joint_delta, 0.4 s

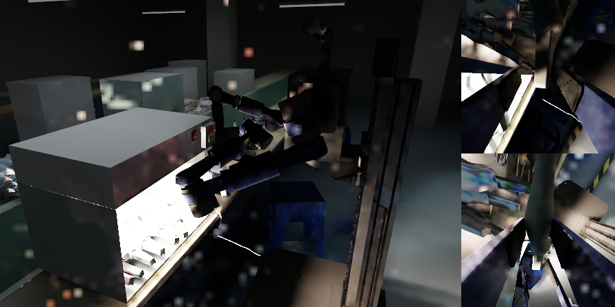R joints -53 137 82 -63 -32 116 94, 353 33 144, -8 -3 -100, -92 -39 9, 33. L joints 24 70 -3 -133 -43 94 -39, 310 132 117, 38 -26 -89, -87 -41 -26, 51. Camera -123 1132 653, 35 -87 -34, -93 -38 0

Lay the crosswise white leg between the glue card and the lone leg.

R504489500467502528478467 L487505481480473524492501
